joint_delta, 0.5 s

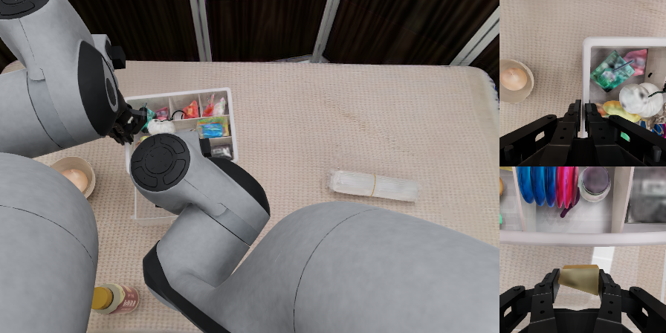R joints 61 -1 -16 -146 -12 151 2, 340 84 150, 14 1 -99, 15 -99 1, 42. L joints 61 -28 -63 -142 -30 125 -33, 442 222 232, 0 0 -100, 14 -99 1, 5. Camera 147 -21 841, 36 1 -93, 2 -100 0

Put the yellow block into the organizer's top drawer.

R496488501490502502500460 L500500500500500500500495
